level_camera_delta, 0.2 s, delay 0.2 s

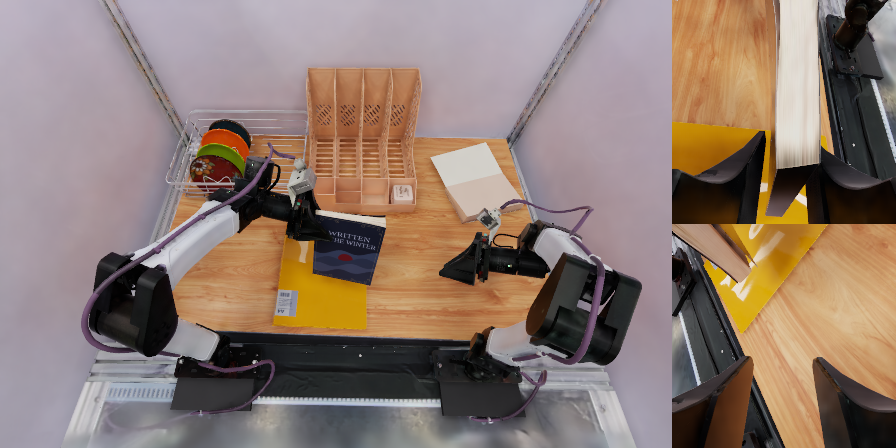R 258 726 308, -89 33 31, 45 65 61, 46. L -25 631 359, 97 20 -15, -8 -30 -95, 24. Camera 855, -1 86 51, 100 1 0

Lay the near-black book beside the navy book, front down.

R526491478481536516497 L552490503549520488476
